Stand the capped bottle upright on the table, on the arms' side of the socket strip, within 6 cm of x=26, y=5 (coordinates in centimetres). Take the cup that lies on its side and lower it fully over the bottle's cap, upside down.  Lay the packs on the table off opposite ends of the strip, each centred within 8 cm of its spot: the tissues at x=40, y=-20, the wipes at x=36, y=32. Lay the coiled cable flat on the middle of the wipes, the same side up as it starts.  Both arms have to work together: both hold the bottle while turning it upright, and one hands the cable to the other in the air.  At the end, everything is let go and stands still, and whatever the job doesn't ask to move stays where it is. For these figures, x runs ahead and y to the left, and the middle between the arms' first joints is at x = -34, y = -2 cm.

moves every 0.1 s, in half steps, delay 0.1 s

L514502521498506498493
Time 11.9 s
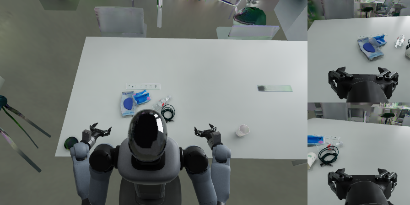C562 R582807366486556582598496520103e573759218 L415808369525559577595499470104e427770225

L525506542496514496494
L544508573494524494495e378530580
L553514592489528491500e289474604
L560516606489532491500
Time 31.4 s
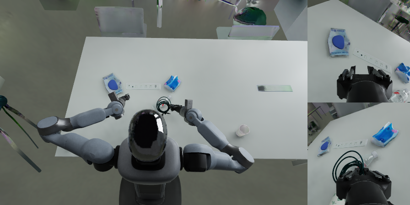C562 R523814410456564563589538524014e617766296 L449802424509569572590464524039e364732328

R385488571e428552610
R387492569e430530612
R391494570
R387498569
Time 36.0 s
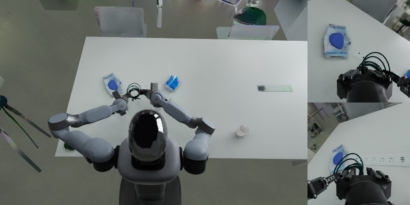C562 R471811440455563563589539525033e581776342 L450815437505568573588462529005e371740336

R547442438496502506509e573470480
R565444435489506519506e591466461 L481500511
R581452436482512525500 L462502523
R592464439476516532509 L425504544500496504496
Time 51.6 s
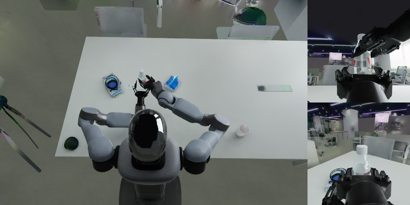C562 R476774445447527580583498556055e597762344 L478781445505471595600502495079e398758354

L477534405490510503500e429542407
Re507484508 L437534411478522504500
Re507482508 L420522424472534506500
R504524502 L397506442473536508500e354378373
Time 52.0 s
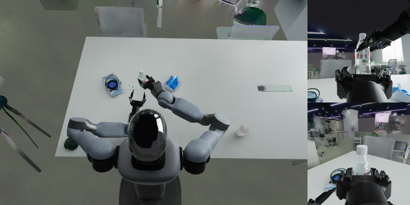C562 R475774445446527580583499556055e597761344 L470788428518481597598505483079e382757338

R502550500 L410504445471538508500e381372357
R502594496 L402504449471536508500
R504614494500500500490 L404502451471538510500
R504622494e487546467 L407502461475536510500
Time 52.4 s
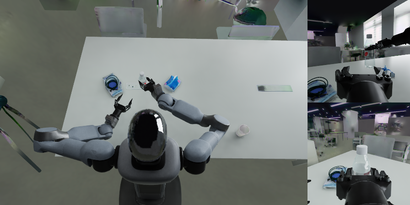C562 R476784446446526581583498556055e597763342 L451792417545505589589505455079e359732312

R504618494e483548467 L409504467475534510500
R502598496498500502490 L444506496485520507500
R504582500 L480502522494508504500
R504566498 L509502513
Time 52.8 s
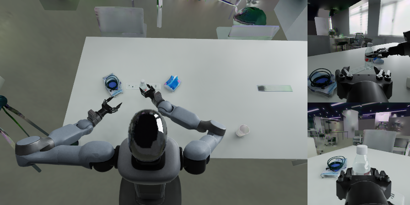C562 R476804445446525580583498556054e594771337 L438794412561520577578502438079e355718296

R502554498 L499498508
R500540498
R500532496e491514491
R500518496502500500509e493512492
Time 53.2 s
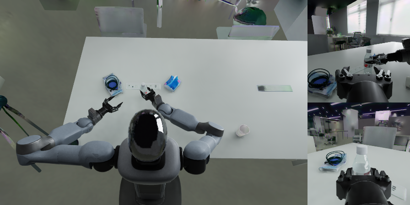C562 R476814445446525580583498556054e593774336 L438794413562521576577502437079e355718297

R500508498
R500506500
R502506498
R502506498
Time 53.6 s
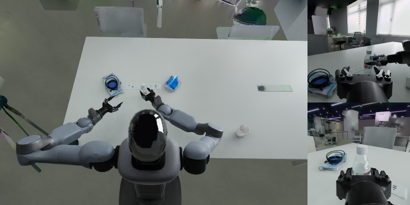C562 R476815445446524581583497556055e592775335 L438794414562521576577501437079e355718297

R500504498498500500514
R500504498
R502500500500500500496
R502496502500500500490
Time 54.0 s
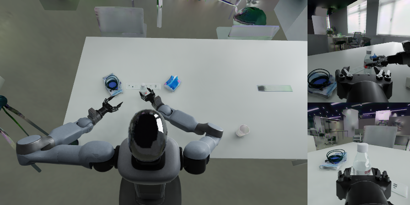C562 R476816444446525580583498556065e592775335 L439794414562521576577501437079e355718297

R500496502500500500493
R498496502
hold
hold
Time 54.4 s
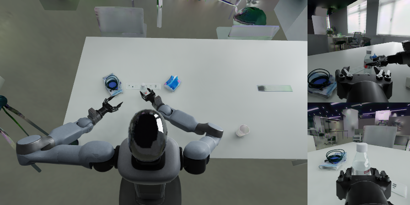C562 R476816444446526580583498556057e592775335 L439794414562521576577501437079e355718297

R498498500500500500527
R498498500500500500527
R500500500500500500519
R500500500500500500505
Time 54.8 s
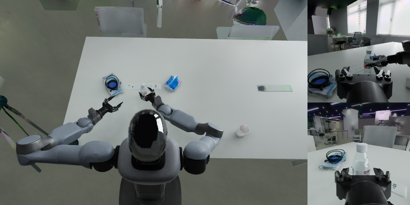C562 R476816444446526580583498556081e592775335 L439794414562521576577501437079e355718297

hold
hold
R513492481
R527486462
R543482433498500500494
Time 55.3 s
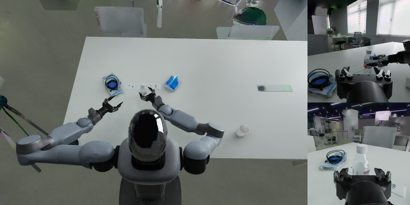C562 R478814442446525581583497556083e595774333 L439794414562521576577501437079e355718297

R552476416496500500494
R551478408478502500500
R549484406460504499500e554478444
R538480417456506499500e537484457
